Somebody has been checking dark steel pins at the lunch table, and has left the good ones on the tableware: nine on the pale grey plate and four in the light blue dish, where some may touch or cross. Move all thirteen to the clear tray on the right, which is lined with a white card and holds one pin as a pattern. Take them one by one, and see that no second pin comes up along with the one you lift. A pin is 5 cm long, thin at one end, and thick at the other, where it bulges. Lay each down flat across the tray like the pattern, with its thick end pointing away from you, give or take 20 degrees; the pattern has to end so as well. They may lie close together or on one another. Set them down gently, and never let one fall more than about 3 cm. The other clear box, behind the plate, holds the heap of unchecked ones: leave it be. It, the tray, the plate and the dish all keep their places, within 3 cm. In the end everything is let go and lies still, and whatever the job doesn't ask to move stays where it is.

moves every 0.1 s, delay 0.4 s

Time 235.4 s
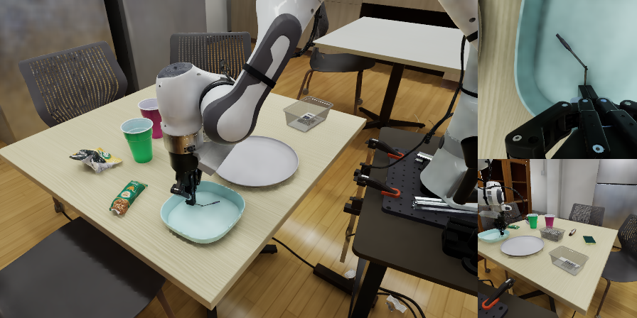C535 R469644403500600501466500406003e562507417

R505485498498501498498
R505492497498501497497
R505496497498501497497
R504496497498501498497
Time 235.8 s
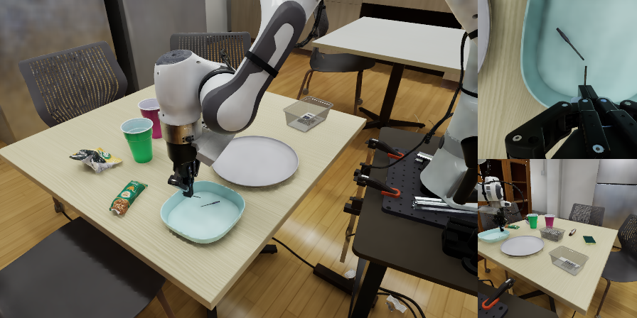C535 R468638404498600502467501406003e564504417

R503496497498501498498
R502496497
R501496499
R500497499
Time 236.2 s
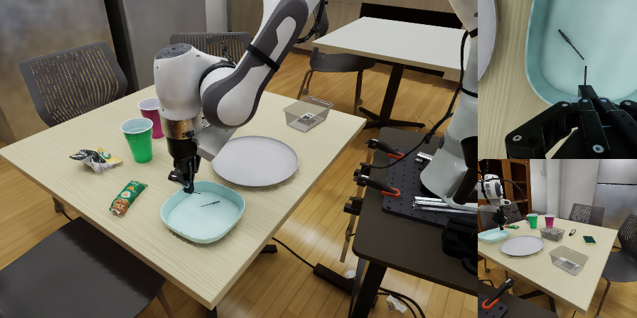C535 R469636404499600502467501406003e565502417

hold
hold
hold
hold
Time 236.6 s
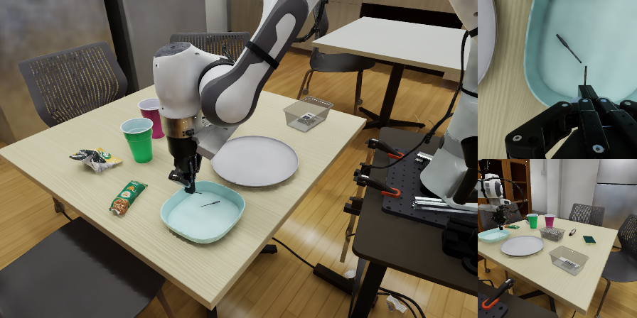C535 R469635403500600500466500406003e565502417

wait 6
R507500511500501500498
R516498521500502500498
R525497531500503500498
R531494537500504501498
R534492538500504502498
R535490537500504502498
